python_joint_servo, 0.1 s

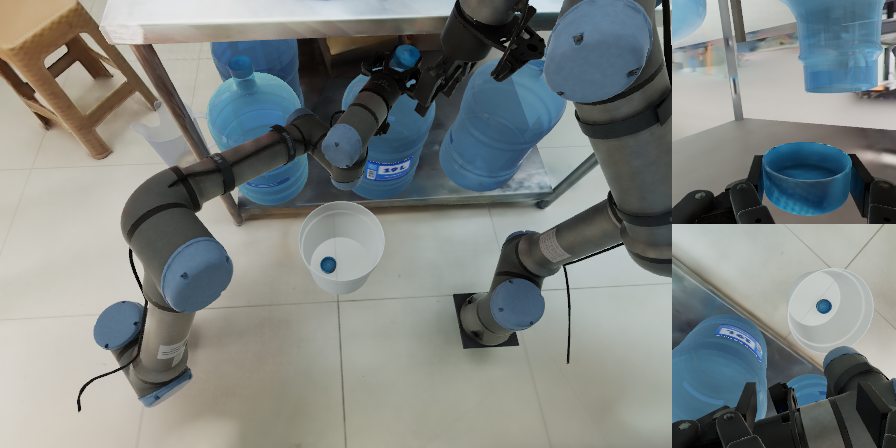R joints -29 -83 -53 -126 93 -160, 283 -223 711, 2 13 -99, -65 76 9, 68. L joints -141 -124 -71 14 107 183, 510 -223 619, 84 -55 -2, 55 83 7, 57. Camera -167 -26 1181, 43 -2 -90, -5 -100 0
right.servo_j([-0.511, -1.448, -0.933, -2.206, 1.620, -2.798])
right.gripper.move(0.068)
left.servo_j([-2.458, -2.160, -1.246, 0.240, 1.876, 3.191])
left.gripper.move(0.057)

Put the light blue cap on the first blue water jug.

left.servo_j([-2.427, -2.234, -1.171, 0.256, 1.926, 3.119])
left.gripper.move(0.040)
